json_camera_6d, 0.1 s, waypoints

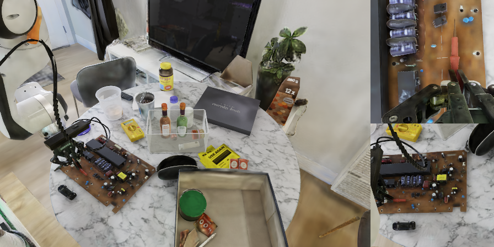R -425 169 869, 28 84 46, -60 53 -60, 7. Camera 745, 3 -73 -68
{"arm": {"position": [-0.425, 0.169, 0.869], "rotation": [0.748, 0.111, -0.654, -0.603, 0.527, -0.600], "gripper": 0.007}}

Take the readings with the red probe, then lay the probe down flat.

{"arm": {"position": [-0.420, 0.164, 0.868], "rotation": [0.743, 0.099, -0.662, -0.600, 0.535, -0.594], "gripper": 0.000}}
